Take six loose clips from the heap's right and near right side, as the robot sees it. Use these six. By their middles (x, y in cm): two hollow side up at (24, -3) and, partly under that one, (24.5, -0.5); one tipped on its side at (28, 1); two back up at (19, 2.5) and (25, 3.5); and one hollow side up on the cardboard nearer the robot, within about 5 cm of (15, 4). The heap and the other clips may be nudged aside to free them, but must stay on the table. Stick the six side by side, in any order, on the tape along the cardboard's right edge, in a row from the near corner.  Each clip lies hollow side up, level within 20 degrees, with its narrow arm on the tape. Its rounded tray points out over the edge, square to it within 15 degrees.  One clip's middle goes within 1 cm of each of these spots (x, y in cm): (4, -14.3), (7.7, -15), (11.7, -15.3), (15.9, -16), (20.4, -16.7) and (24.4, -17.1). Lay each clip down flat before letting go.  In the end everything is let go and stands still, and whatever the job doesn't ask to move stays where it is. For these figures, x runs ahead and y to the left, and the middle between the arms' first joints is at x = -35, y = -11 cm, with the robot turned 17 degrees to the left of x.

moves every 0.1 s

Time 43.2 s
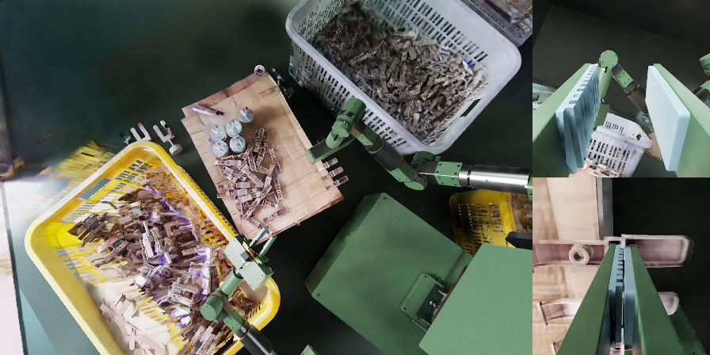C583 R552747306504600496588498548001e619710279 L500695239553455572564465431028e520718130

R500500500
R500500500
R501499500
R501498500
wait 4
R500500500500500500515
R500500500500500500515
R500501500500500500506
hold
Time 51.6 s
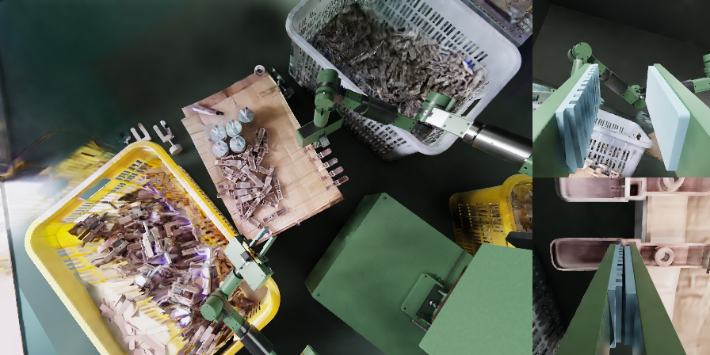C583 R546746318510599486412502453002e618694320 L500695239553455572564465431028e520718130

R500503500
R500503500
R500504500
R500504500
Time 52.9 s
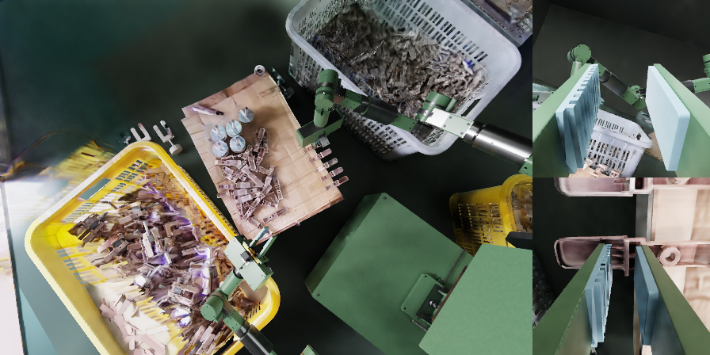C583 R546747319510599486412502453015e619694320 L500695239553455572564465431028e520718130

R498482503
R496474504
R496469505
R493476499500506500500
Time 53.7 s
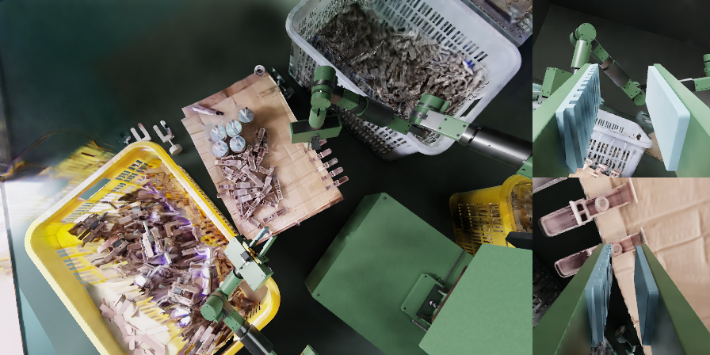C583 R537733312506599487400505492015e610690314 L500695239553455572564465431028e520718130

R473496467503536500500
R472496467503536500500
R472496467503537499500
R472495466503537499500
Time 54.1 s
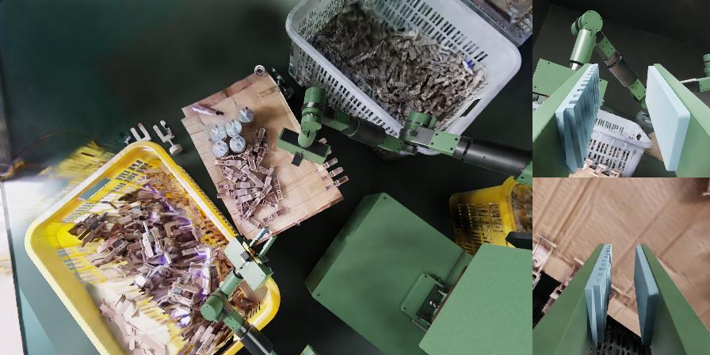C583 R526732299500600491412505548015e602690301 L500695239553455572564465431028e520718130

R472495466503536500500
R473495466503536500500
R473496466503537499500
R474500469503533499500
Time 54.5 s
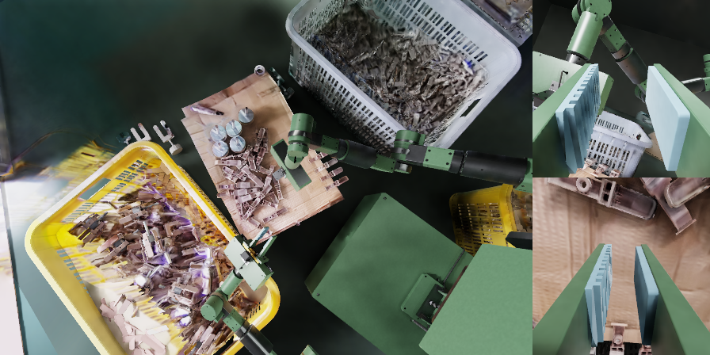C583 R514731285498600497452502587015e595687287 L500695239553455572564465431028e520718130

R476503472503530500500
R485512482502519500500
R492519490501508500500
R497520497500503500500
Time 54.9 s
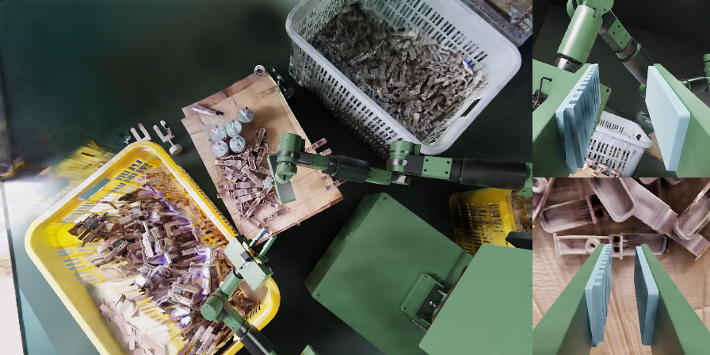C583 R508736279497600500474499597015e591684279 L500695239553455572564465431028e520718130

R499517499
R500510500
R501504500
hold
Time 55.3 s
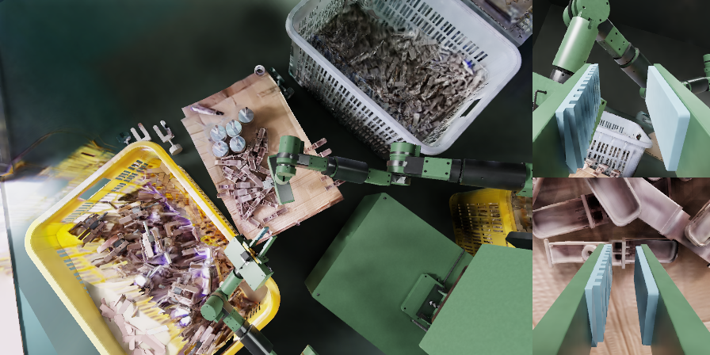C583 R508740278497600499475500597015e592685279 L500695239553455572564465431028e520718130

Re499499505
Re499498505
hold
hold
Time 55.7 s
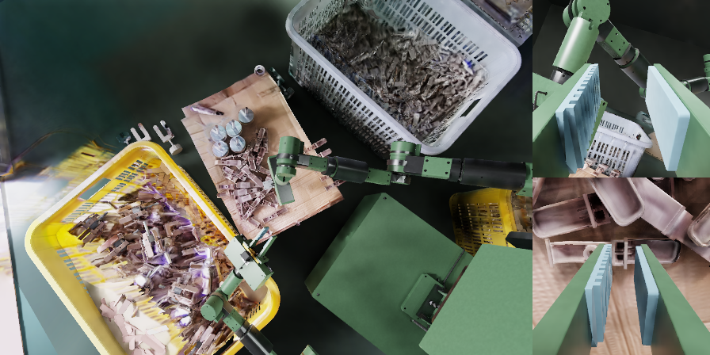C583 R508740278497600500474500597015e592685279 L500695239553455572564465431028e520718130

hold
hold
R500503502499500499500
R500506503498500499500
R500509503
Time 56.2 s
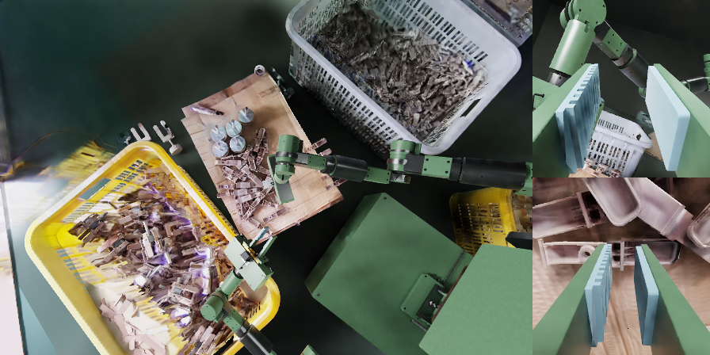C583 R508741279498600498474501597015e592685280 L500695239553455572564465431028e520718130

R500512501499500500500
R500510500
R500508500
R500504500
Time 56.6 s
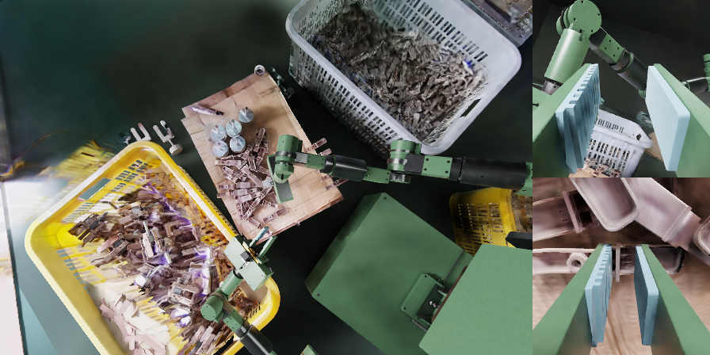C583 R508745279498600498474502597015e592685280 L500695239553455572564465431028e520718130

hold
R500501500500500500485
R500501500500500500485
hold
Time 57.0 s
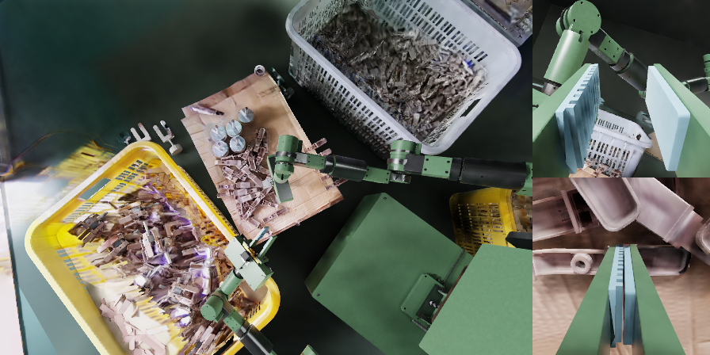C583 R508745279498600498474502597001e592685280 L500695239553455572564465431028e520718130

hold
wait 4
Re499498505
Re499498505
R501500498
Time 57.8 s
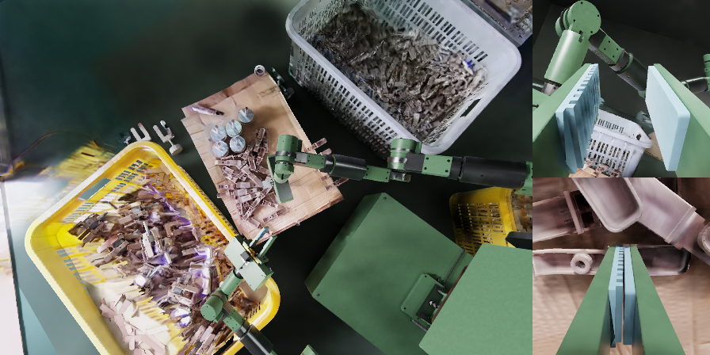C583 R508745279498600497474502597001e592685281 L500695239553455572564465431028e520718130

R501499494
R501492494
R501484496
R502477499499501499500
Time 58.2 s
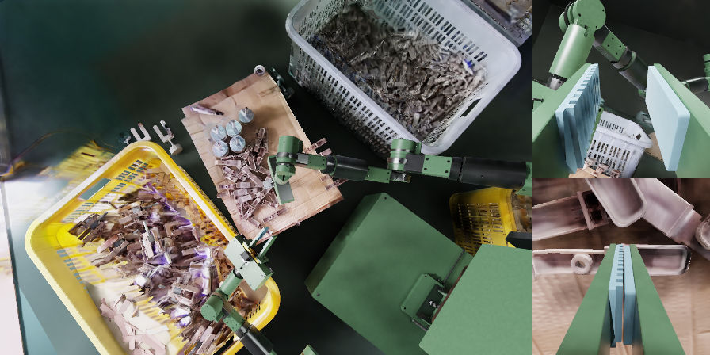C583 R509741278498600498475502597001e593686281 L500695239553455572564465431028e520718130

R503473502500503500500
R511482516501513500500
R519492529501522500500
R528501542501530499500
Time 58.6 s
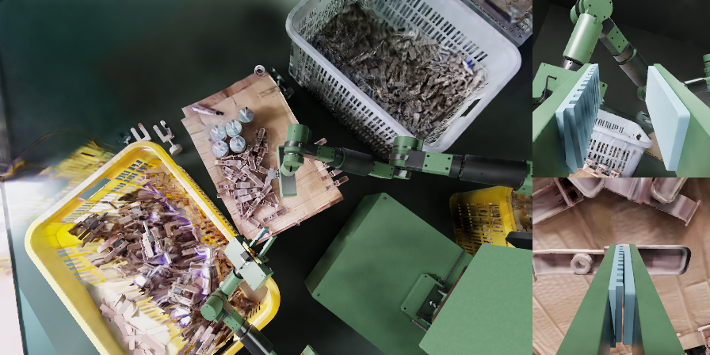C583 R514734286497600499499501600001e595688284 L500695239553455572564465431028e520718130

R533503548501536499500
R536505551501538499500
R535505550502537500500
R534505550502537500500
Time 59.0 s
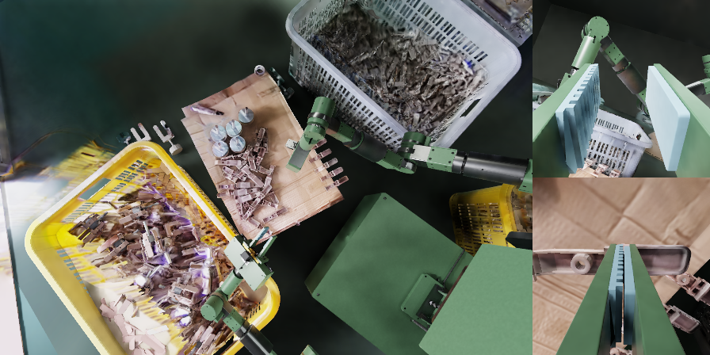C583 R528736307497600503553499585001e605697290 L500695239553455572564465431028e520718130

R534504549501537499500e520512519
R531508544501533499500e518510517
R527511539501529500500
R516516522501517500500
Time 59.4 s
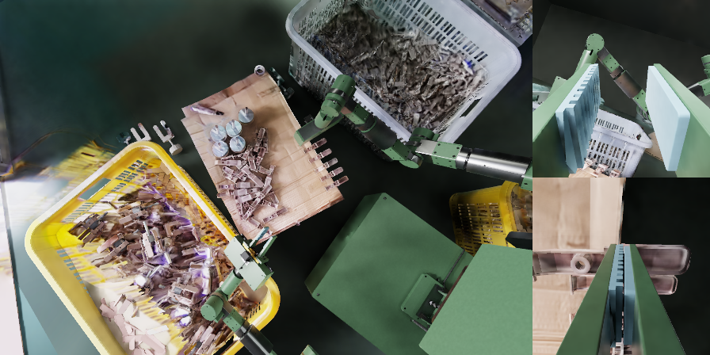C583 R541739325500600504586498551001e612701295 L500695239553455572564465431028e520718130

R506520509500507500500
R501517502
R500511499
R499505498
